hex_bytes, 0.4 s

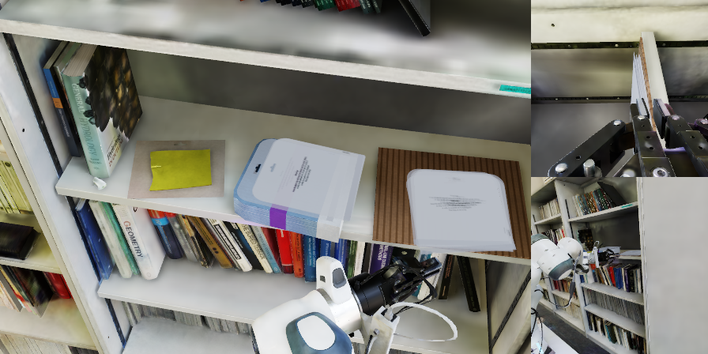R 281 897 613, 91 -1 42, 1 100 0, 9. Camera 1354, -1 73 68, 100 1 0

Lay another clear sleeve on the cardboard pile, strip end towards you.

7457F885880A7FE7FDFFF
